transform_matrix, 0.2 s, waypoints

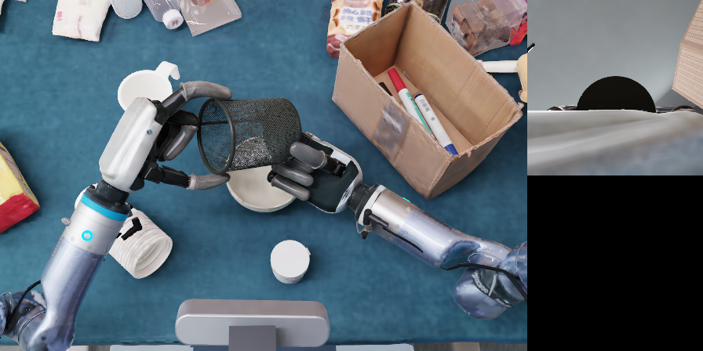R 355 -15 200, 18 49 85, 71 53 -46, 82, tips -18 81 132, -30 152 144, -34 76 91, -46 75 79, -60 76 58. L 326 52 236, 3 -100 -5, 77 -1 64, 86, tips 6 78 132, 18 156 138, 25 79 87, 42 76 78, 55 79 64. Camera -7 -5 859, 42 1 -91, 4 -100 1
right matrix: 0.679 0.712 0.180 0.355 -0.689 0.532 0.492 -0.015 0.254 -0.458 0.852 0.200; gripper: 0.082; thumb: -0.018 0.081 0.132; index: -0.030 0.152 0.144; middle: -0.034 0.076 0.091; ring: -0.046 0.075 0.079; little: -0.060 0.076 0.058
left matrix: 0.635 0.772 0.027 0.326 0.054 -0.009 -0.999 0.052 -0.771 0.635 -0.047 0.236; gripper: 0.086; thumb: 0.006 0.078 0.132; index: 0.018 0.156 0.138; middle: 0.025 0.079 0.087; ring: 0.042 0.076 0.078; little: 0.055 0.079 0.064

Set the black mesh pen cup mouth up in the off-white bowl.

right matrix: 0.679 0.712 0.179 0.354 -0.689 0.533 0.492 -0.015 0.255 -0.457 0.852 0.199; gripper: 0.103; thumb: -0.019 0.074 0.135; index: -0.030 0.158 0.143
left matrix: 0.636 0.771 0.029 0.328 0.056 -0.008 -0.998 0.054 -0.770 0.636 -0.048 0.236; gripper: 0.040; index: 0.018 0.155 0.138
